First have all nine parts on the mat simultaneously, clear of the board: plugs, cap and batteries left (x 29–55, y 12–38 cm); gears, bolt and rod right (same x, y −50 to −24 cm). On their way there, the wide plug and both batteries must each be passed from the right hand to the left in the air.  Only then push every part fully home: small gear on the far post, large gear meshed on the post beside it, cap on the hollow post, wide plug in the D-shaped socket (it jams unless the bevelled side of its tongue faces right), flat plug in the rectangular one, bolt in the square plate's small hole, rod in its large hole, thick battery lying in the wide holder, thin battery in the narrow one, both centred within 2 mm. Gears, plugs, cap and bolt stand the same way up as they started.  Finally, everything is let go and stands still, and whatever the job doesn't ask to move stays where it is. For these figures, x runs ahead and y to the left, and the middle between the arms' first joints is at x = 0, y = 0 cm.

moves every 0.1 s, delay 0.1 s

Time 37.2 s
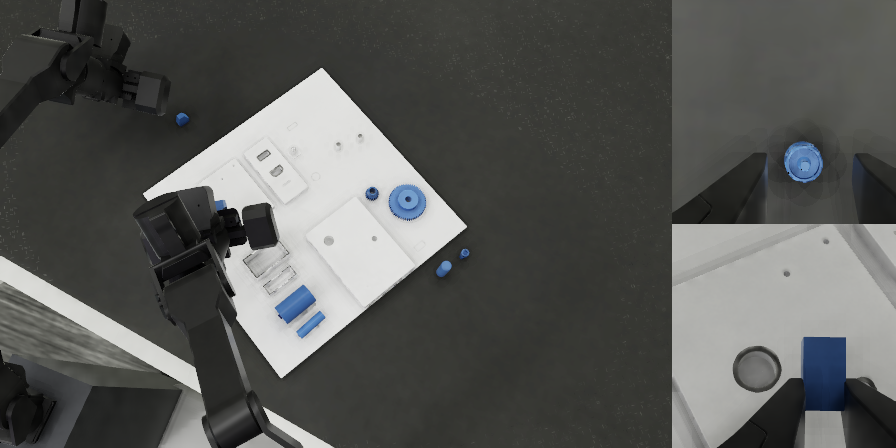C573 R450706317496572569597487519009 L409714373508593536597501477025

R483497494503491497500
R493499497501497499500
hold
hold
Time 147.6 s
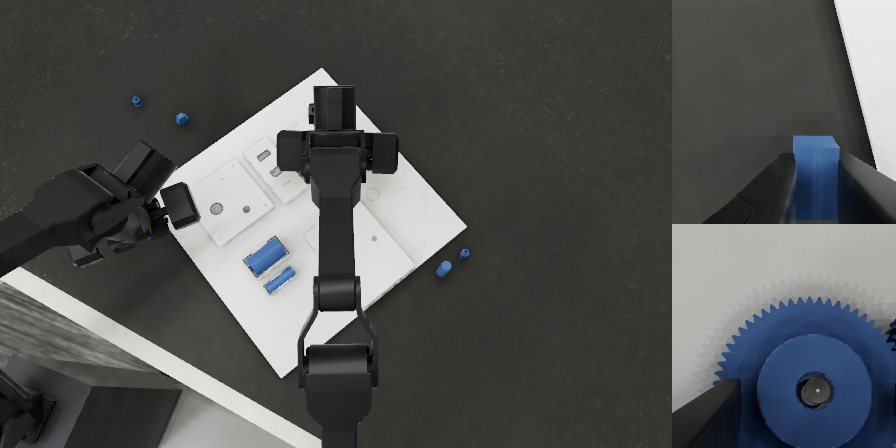C573 R497718350502585552600499497045 L422713312493598519592499538009

R500489501
R500484502502499500483
R500480503502499500483
R500484502
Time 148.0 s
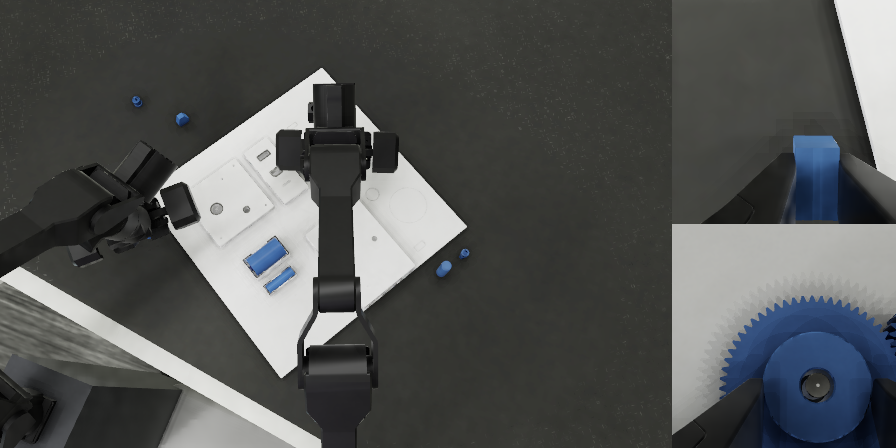C573 R497716350502586551600500498031 L422713312493598519592499538009

R500490502
R500495502
R500494503
R500495502
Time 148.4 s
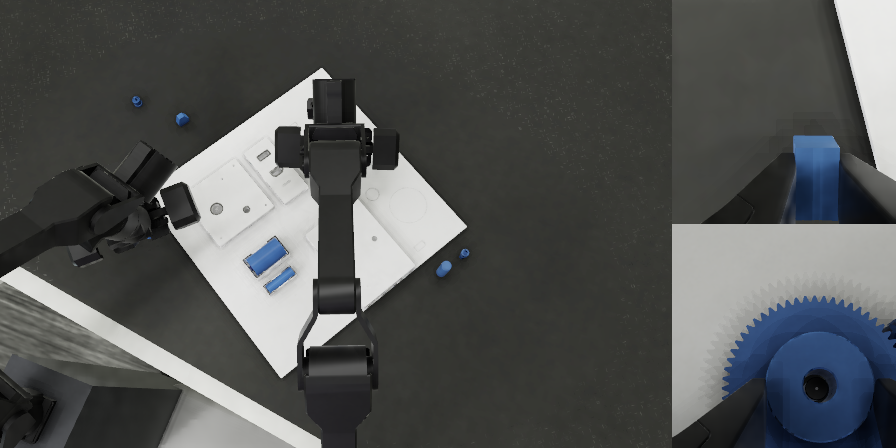C573 R496714350501586551600500498030 L422713312493598519592499538009

R500496501
R500497501
R500497501
hold
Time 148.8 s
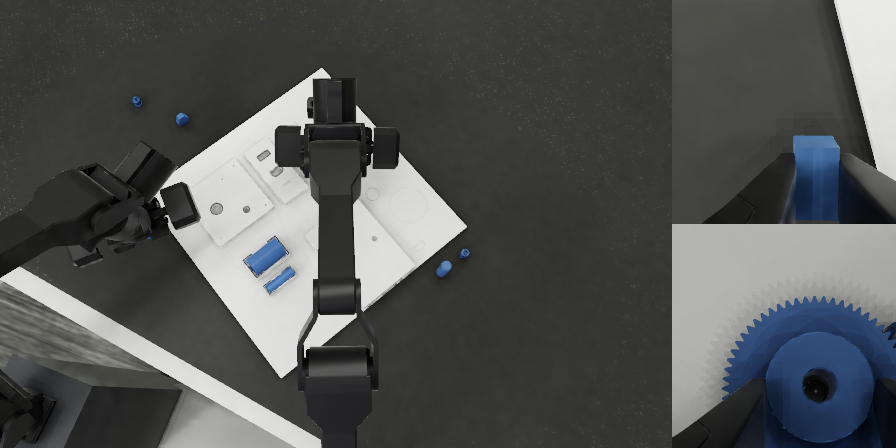C573 R497713350501586552600500498030 L422713312493598519592499538009

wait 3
R515500493498503500500
R552500472491510500500
R590501440483517502500
R611501410478523503500
R597500396477524506500
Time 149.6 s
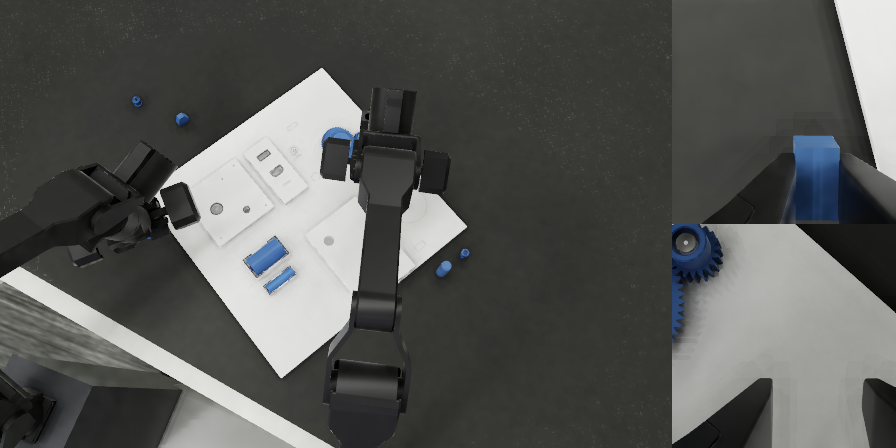C573 R521711335508592538598500481027 L422713312493598519592499538009

R570498404481521507500
R500500500500500500500
R500500500500500500500
R503500490498502501500
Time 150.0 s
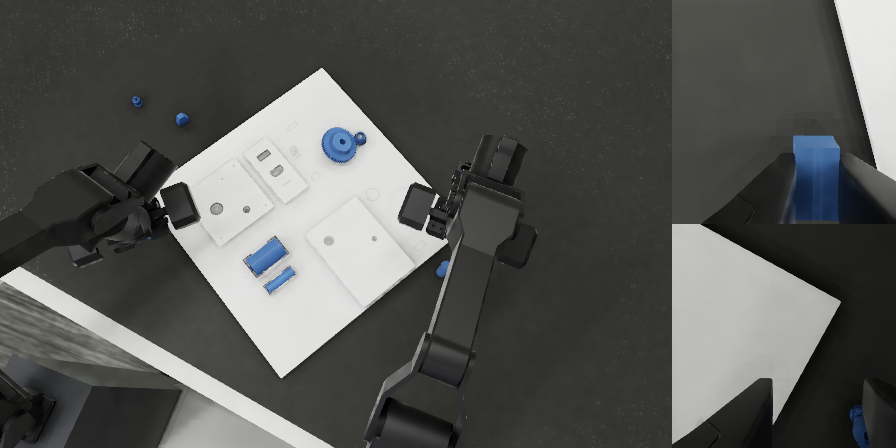C573 R540709315509597524594500465027 L422713312493598519592499538009

R517502477495506502500
R501503498
R495502501
R500502497
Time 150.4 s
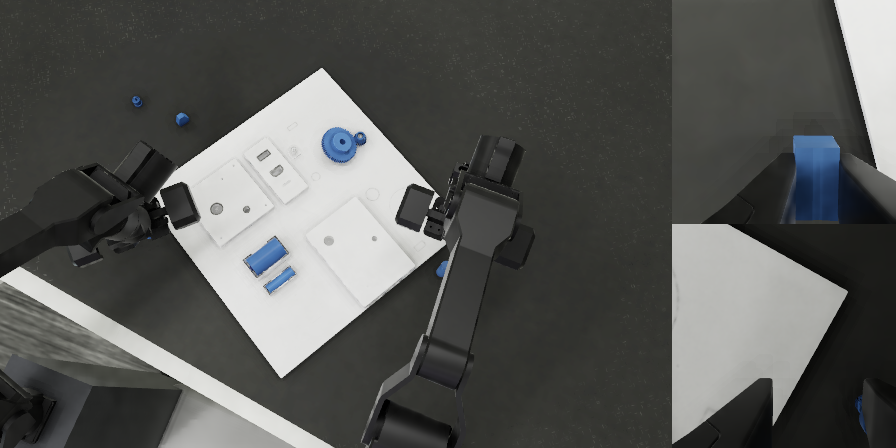C573 R543709311509597521592500462027 L422713312493598519592499538009

R499502498
R499502499
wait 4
R492501510503498501500
R473500534511495504500
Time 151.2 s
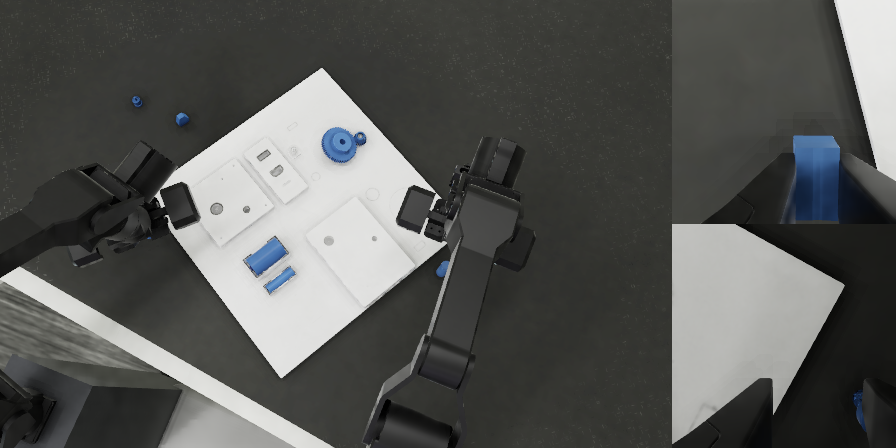C573 R542710311509597521593500462027 L422713312493598519592499538009

R445498560519490509500
R421494574524486513500
R411490570524484514500
R417489555520485513500
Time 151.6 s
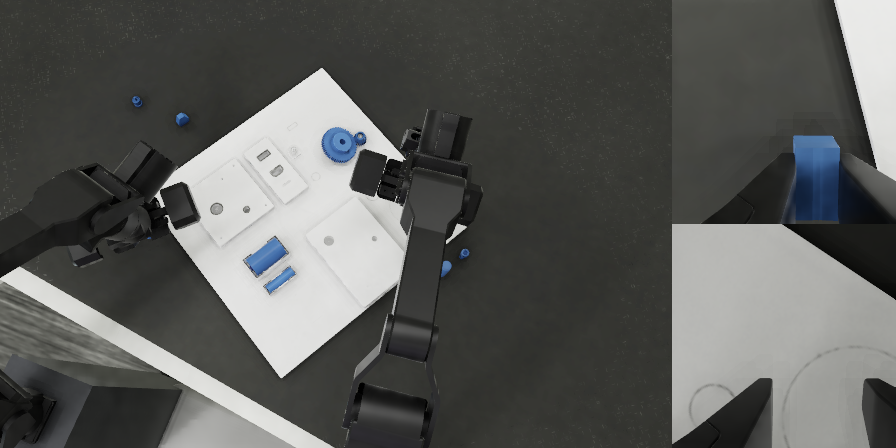C573 R514709337488587548596523482027 L422713312493598519592499538009

R443491532512490510500
R477495513505496504500
R496499503
hold
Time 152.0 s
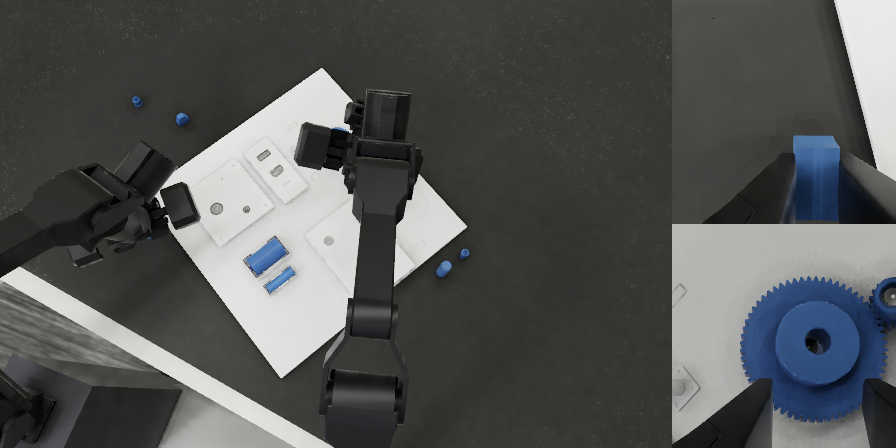C573 R500707345477580555594533492027 L422713312493598519592499538009

hold
hold
hold
R500500500500500500519
R501500500500500500519
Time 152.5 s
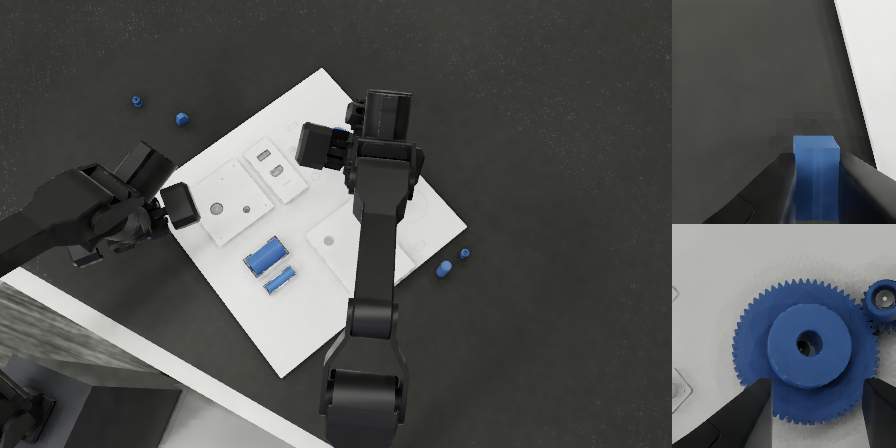C573 R500707345477580556594532492038 L422713312493598519592499538009

R500500500500500500508
hold
hold
hold
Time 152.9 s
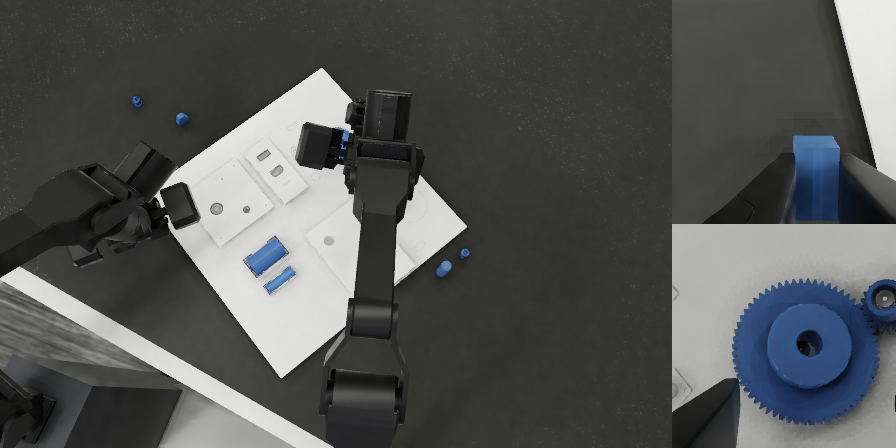C573 R500707345477580556594532492046 L422713312493598519592499538009

hold
R499503503499500502500
R498507506499499503500
R498508506499499503500
R498507506499500503500
R498504504
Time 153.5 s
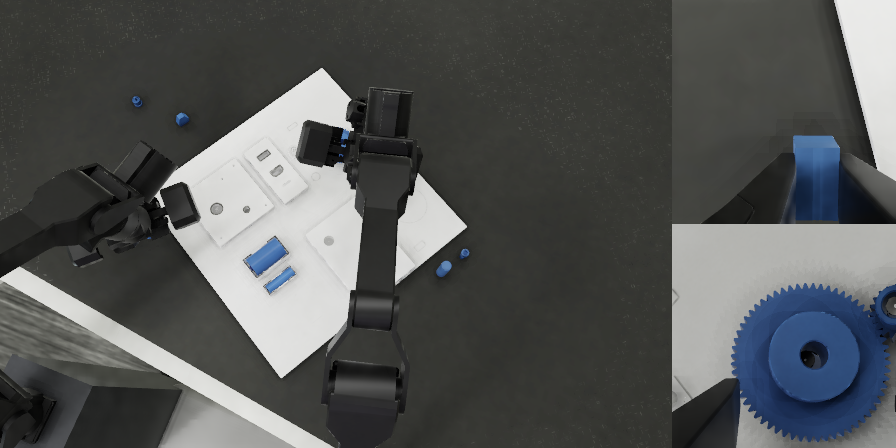C573 R499710347474580554593536493046 L422713312493598519592499538009

R498504504
R498505504
R498506504
R500504502
